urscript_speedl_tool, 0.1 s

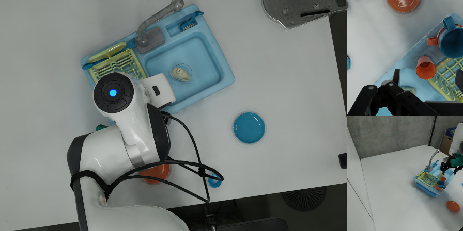R -73 925 72, 8 100 -3, -94 8 33, 80. Camera 1154, 0 100 7, 100 0 0

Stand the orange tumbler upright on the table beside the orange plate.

speedl(in_tool([-0.022, 0.002, 0.037, -0.06, 0.01, 0.03]), a=5)
rq_move(22)
